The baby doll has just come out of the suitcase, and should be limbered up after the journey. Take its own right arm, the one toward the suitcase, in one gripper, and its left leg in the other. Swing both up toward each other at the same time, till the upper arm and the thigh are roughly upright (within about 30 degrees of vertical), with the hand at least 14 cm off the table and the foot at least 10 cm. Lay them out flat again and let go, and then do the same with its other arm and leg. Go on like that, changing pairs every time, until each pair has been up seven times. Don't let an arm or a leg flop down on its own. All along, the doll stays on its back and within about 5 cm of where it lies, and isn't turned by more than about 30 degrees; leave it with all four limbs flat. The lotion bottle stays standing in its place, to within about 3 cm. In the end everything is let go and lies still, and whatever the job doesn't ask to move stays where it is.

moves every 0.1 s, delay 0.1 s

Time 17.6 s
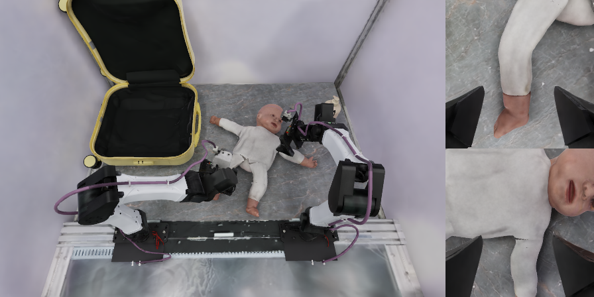C560 R561711379430558542550498586087 L495721344523567571594502467083

R514498478509495509500 L505502500499503495500
R513501479509495509500 L505505500499503496500
R513505480509496509500 L506509500499503496500
R516516479508497508500 L504514499498503497500
R517523480505498507500 L502517498498503499500
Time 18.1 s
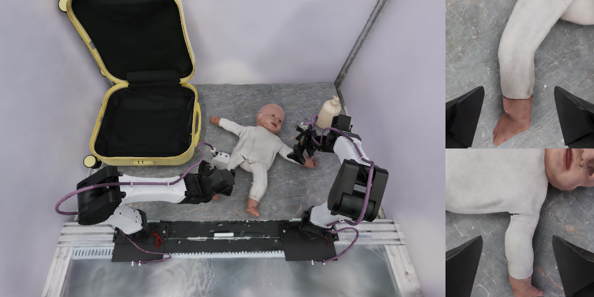C560 R571716374429553546551494586087 L495724344525565571594500467083

R507518484504497507500 L504511499498503499500
R503514490504498507500 L505507499498503498500
R501509494504498507500 L505505499498503498500
R501509497504499507500 L504505499498503498500
R501508498503500506500 L503506498498503499500
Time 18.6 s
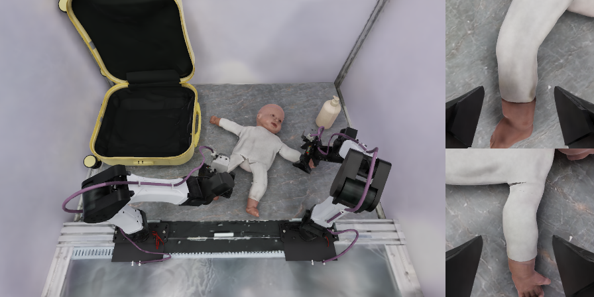C560 R577726371428553544550495587087 L495728344525566571594500467083

R499502499504500506500 L503504498498503499500
R498499499504501506500 L502503498498503499500
R498499499503501507500 L502503498498503499500
R498499499502501507500 L502504498498503499500
R497500499501501508500 L502505498498503500500
